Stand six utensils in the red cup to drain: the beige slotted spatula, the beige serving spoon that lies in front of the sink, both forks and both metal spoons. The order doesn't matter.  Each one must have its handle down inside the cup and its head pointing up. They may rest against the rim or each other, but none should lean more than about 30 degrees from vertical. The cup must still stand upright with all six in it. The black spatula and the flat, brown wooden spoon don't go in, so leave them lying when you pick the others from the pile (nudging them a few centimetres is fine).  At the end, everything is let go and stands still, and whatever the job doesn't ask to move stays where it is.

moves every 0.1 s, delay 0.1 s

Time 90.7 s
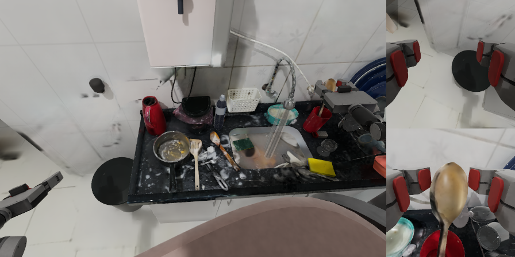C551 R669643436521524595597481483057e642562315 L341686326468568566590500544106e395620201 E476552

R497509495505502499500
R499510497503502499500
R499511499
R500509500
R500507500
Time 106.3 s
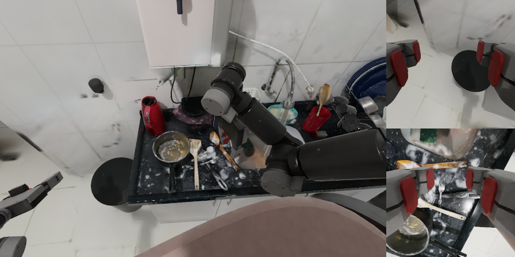C551 R535667356512599509537504407061e559599311 L340686325468568566590500544106e395620201 E476552

R448505500493505508500e489474515
R459514503496503505500e496481512
R476516504
R487515502
R494508502
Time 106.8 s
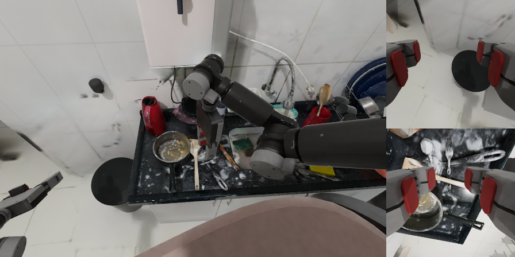C551 R512672356501600499530499405059e552588316 L340686325468568566590500544106e395620201 E476552

hold
hold
hold
hold
hold
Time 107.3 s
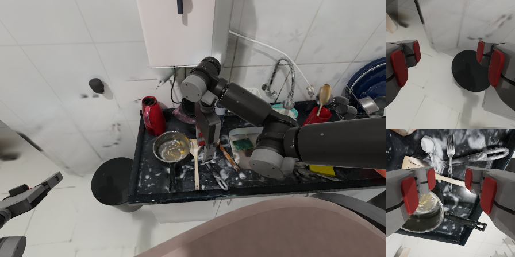C551 R512674357501600500530499405060e552588316 L340686325468568566590500544106e395621201 E476552

R500507500e500508499 L500507500e500507500
R500514500e500515499 L500514500e500514500
R500517500e500518500 L500517500e500517500
R500517500e501518500 L500517500e500517500
R500518500e500518500 L500517500e500517500
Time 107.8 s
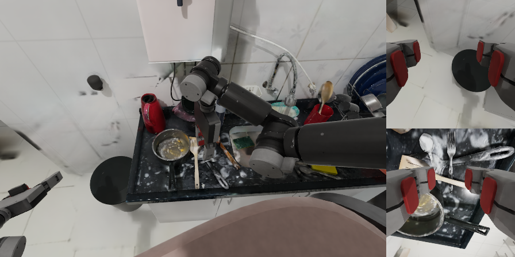C551 R514678356501600500531500405060e555592316 L344690322467568566589500545106e401625198 E476552

R500518500e500519499 L500518500e500517500
R500517500e500518500 L500518500e500517500
R500517500e501518500 L500517500e500517500
R500512500e501513500 L500511500e500511500
R500506500e500507499 L500506500e500505500
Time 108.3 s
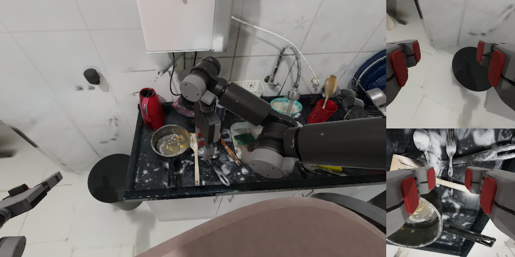C551 R512676357501600499530499404060e552590316 L341689326468568566590500543106e395623201 E476552

R500503500e500504499 L500503500e500503500
R500503500e501505500 L500502501e500504500
R500503500e501506500 L500503500e500505500
R500502500e500506500 L500503500e500506500
R500504499e500506499 L500503500e500504500
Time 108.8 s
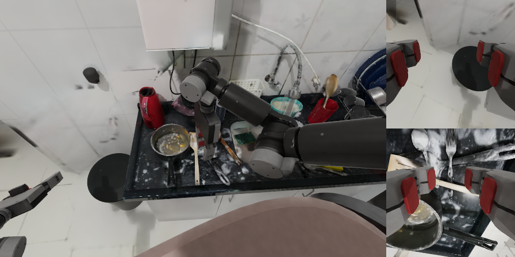C551 R512674360501600499531499405059e553588319 L342686326467568566589500545106e398621202 E476552

R500503500e501505499 L500503500e500503500
R500503500e501505500 L500503500e500504500
R500502500e501505500 L500503500e500505500
R500502500e500506500 L500503500e499506500
R500504500e500505499 L500503500e500504500
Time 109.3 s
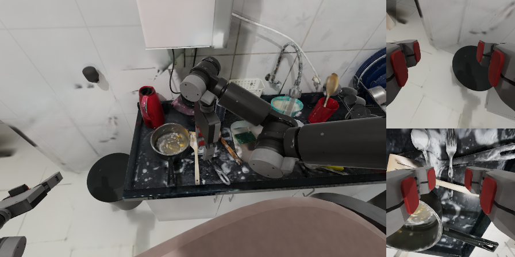C551 R512674359501600499531499405059e553587319 L341686326467568566589500545106e398621202 E476552

R500503500e501504499 L501502500e500503500
R500503500e501504500 L500503500e500504500
Re500504500 L500502500e500504500
Re500504500 Le499504500
Re500504500 Le499504500
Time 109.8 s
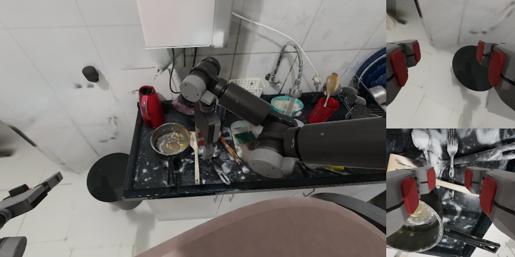C551 R512674360500600500531500405059e553588320 L341686326467568566590500545106e398621202 E476552

Re500504500 Le500504500
Re500504500 Le500504501
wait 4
R519505505500501500486
R537511510500501500486
R535514509
R528513507500502500500
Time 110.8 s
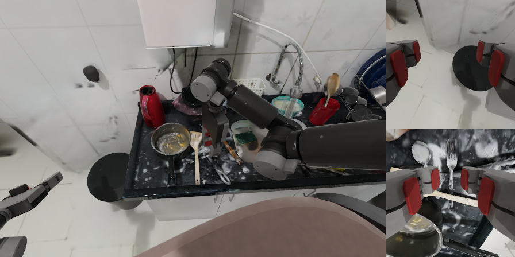C551 R521677363500600500530500405043e558592320 L342686326467568566590500545106e398621202 E476552

R515515504
R504518501
R500516499
R500514499
R501510500
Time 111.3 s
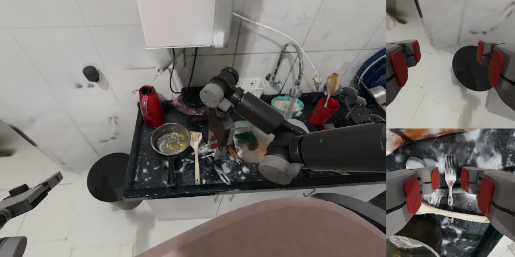C551 R526685364500600500529500404044e563597319 L342686326467568566590500545106e398621202 E476552

R501507500
R500505500
R500504500
R500503500
hold
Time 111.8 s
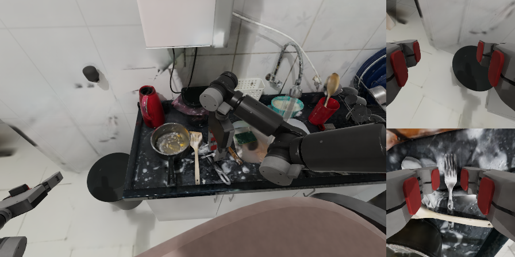C551 R526688364500600500529500404044e563598319 L342686326467568566590500545106e398621202 E476552

hold
hold
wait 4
R500501500
R500502500
hold
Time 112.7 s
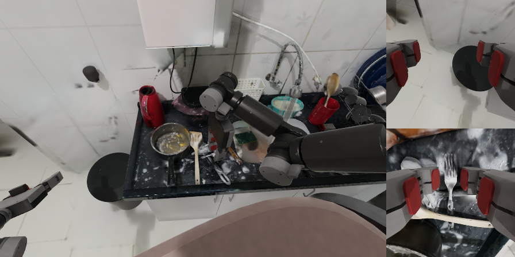C551 R526688364500600500529500404044e563598319 L342686326467568566590500545106e398621202 E476552

hold
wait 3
R500502500
hold
hold
hold
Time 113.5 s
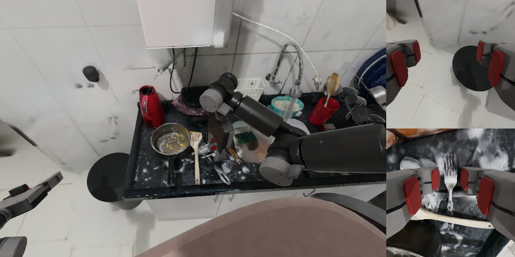C551 R526689364500600500529500404044e563598318 L342686326467568566590500545106e398621202 E476552

hold
hold
R500502500
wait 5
R500500500500500500490
R500500500500500500490
R500501500500500500493
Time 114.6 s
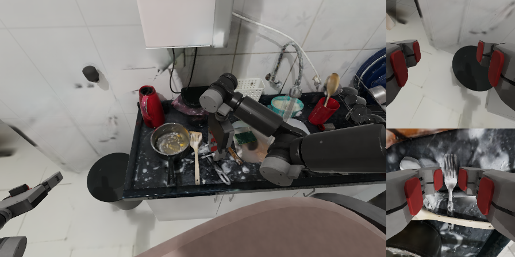C551 R526689364500600500529500404031e564598318 L342686326467568566590500545106e398621202 E476552

hold
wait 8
R500501500
R501501500
R507500502500497500500
R513500504500495500500
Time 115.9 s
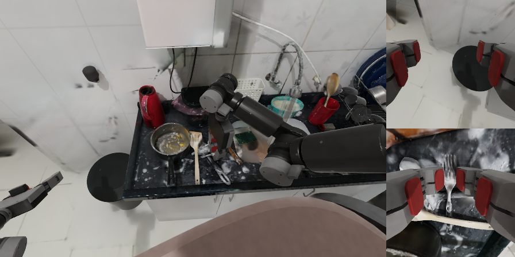C551 R527689364500600500530500405026e564598319 L342686326467568566590500545106e398621202 E476552

R517501506500494500500
R518501507500494500500
R517500507500495500500
R515500506500495500500
R509501503501497500500
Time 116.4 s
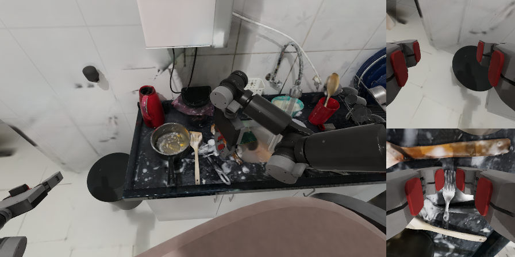C551 R535689368500600500541500409026e570599320 L342686326467568566590500545106e398621202 E476552

R503501501
hold
hold
hold
R497501499500506500500
R494500499500512500500
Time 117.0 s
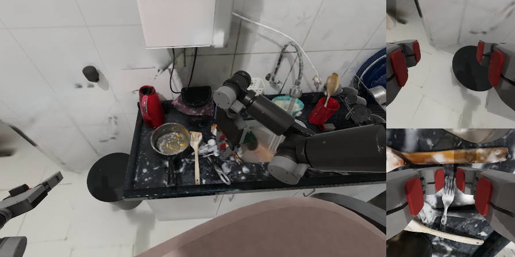C551 R537689368500600501540501408026e571600320 L342686327467568566590500545106e398621202 E476552

R493500498499510500500
R494501498499507500500
R497501499500504500496
hold
hold
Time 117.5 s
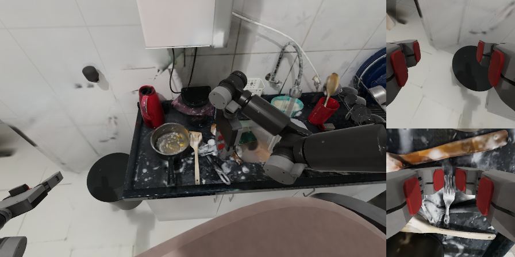C551 R534689367501600500528500404022e568599319 L342686326467568566590500545106e398621202 E476552

R500501500500500500495
hold
hold
hold
hold
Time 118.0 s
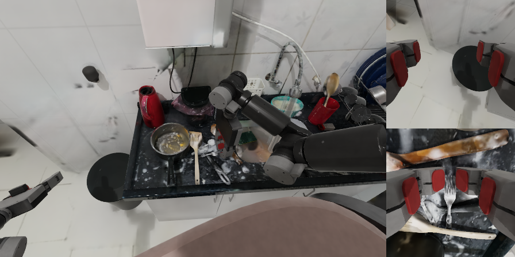C551 R534689368500600500527500404016e568599319 L342686326467568566590500545106e398621202 E476552

hold
hold
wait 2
R501498500
R501497501
R501497501
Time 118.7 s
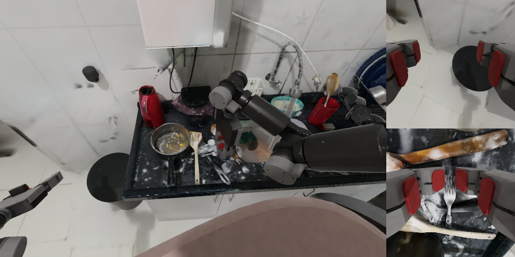C551 R534689367500600500527500404016e568599319 L342686326467568566590500545106e398621202 E476552

R502496501
R504497501
R505498502
R503499501
hold
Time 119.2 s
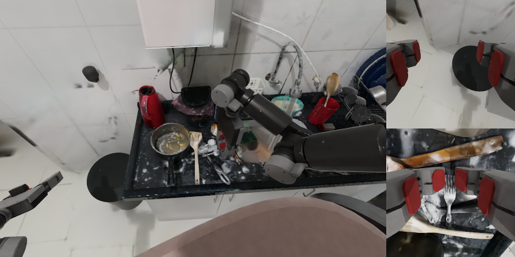C551 R536688367501600500527500404016e569599320 L342686326467568566590500545106e398621202 E476552

hold
hold
hold
R507499502
R514498505
R518499506
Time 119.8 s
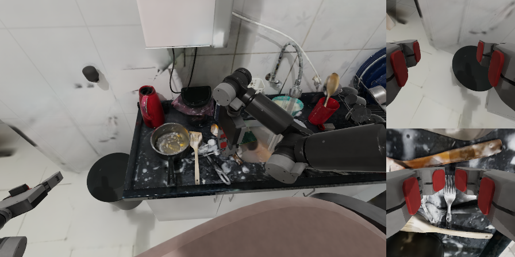C551 R538687368500600500527500404016e570600320 L342686326467568566590500545106e398621202 E476552

R521500506
R520501506
R519502506
R510501503
R502501501
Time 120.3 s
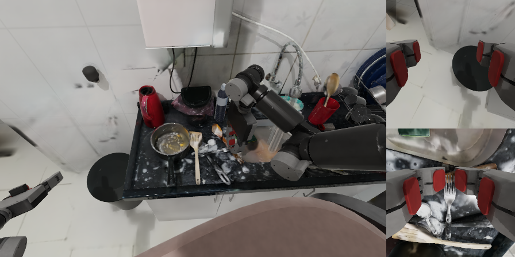C551 R548687372500600501527500404016e576600321 L342686327467568566590500545106e398621202 E476552

hold
hold
R500500500500500500511
R500499500500500500511
R500499500500500500511
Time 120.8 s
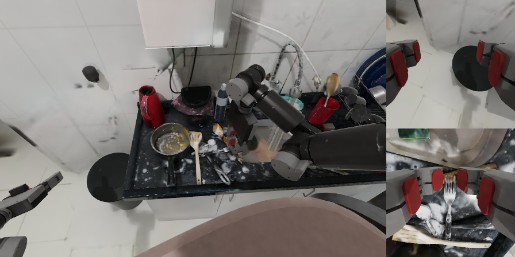C551 R548687372501600501527500404023e576600321 L342686327467568566590500545106e398621202 E476552

R500498500500500500511
R495494498
R490490497
R478494495
R468499493500502500500
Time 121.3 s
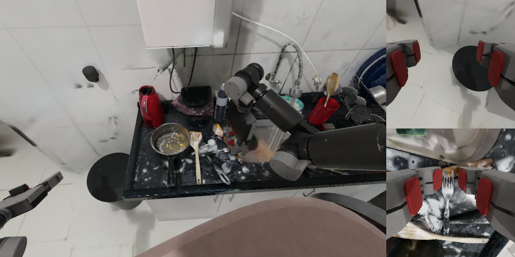C551 R545685370501600500527499404035e574600321 L342686327467568566590500545106e398621202 E476552

R464501491
R463501491500502500500
R472500493
R480500495
R490500497
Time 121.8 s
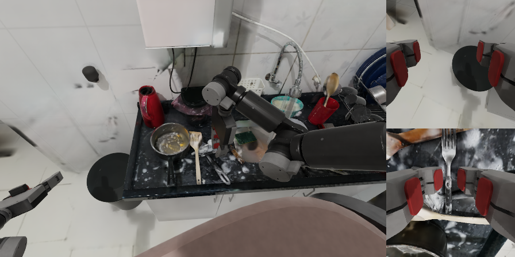C551 R528685366501600499524499403032e564596320 L342686326467568566590500545106e398621202 E476552

R498499499
hold
hold
hold
hold
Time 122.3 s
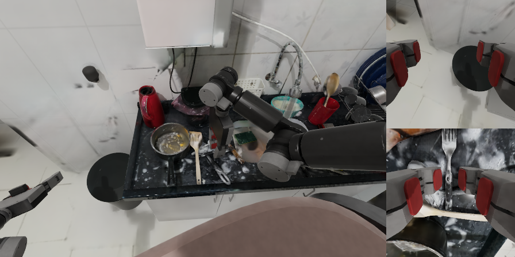C551 R526685365500600499524499403035e562595320 L342686326467568566590500545106e398621202 E476552

R501504501500502500500
R502507503
R503507502500502500500
R502506501
R501504500
R500502500
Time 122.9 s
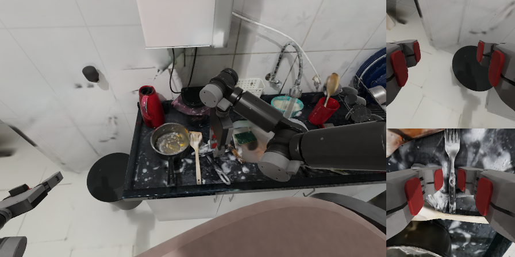C551 R527687367500600500521500402032e563596320 L342686326467568566590500545106e398621202 E476552

hold
hold
hold
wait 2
R500501499500500500493
R501501498500500500494
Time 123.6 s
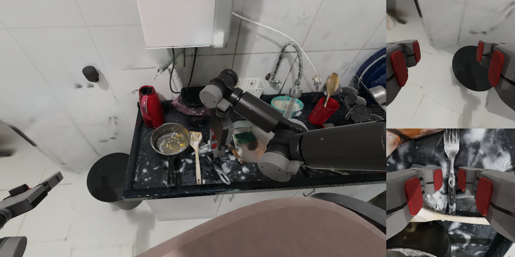C551 R527687367500600500521500402030e563596320 L342686326467568566590500545106e398621202 E476552

R501501498500500500495
R500502499500500500495
R500502500500500500492
R500501500500500500492
hold
